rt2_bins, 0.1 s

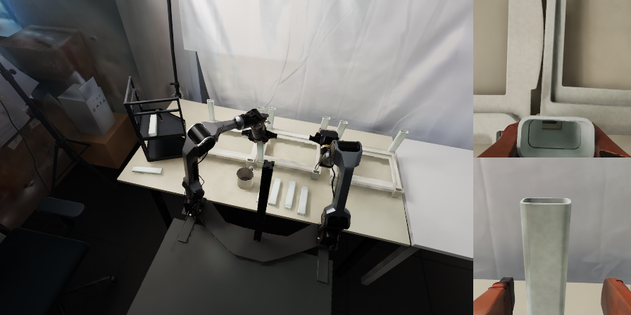R 512 -248 153, 100 1 -4, 1 -100 0, 57. L 323 69 187, 38 -8 -92, 1 -100 9, 36. Camera -542 -38 1048, 64 17 -75, 25 -97 0

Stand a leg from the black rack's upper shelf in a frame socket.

0 112 136 125 137 145 134 105 123 123 126 134 122 128 255
